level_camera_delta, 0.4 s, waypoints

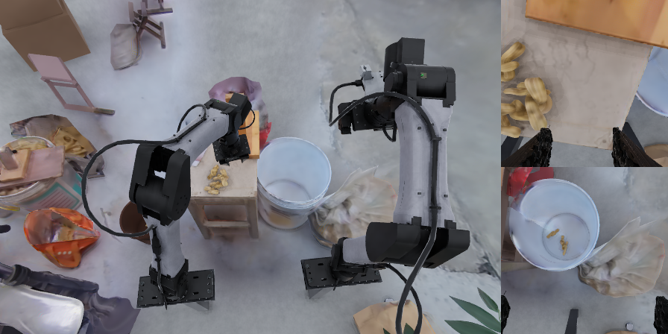R 253 522 444, -4 89 45, 100 -1 9, 94. L -67 738 482, 4 99 10, 97 -6 22, 43. Camera 834, -2 85 53, 100 2 0

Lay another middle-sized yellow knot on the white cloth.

R500500500 L459513487487497505499
